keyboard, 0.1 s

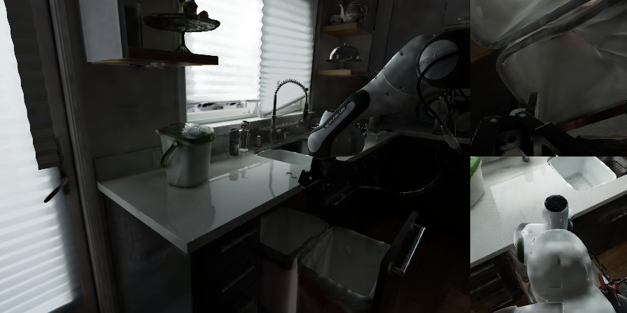R 323 427 983, -7 97 22, -94 1 -33, 85. Camera 427, 0 28 96, 100 -1 0

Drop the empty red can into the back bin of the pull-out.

esc
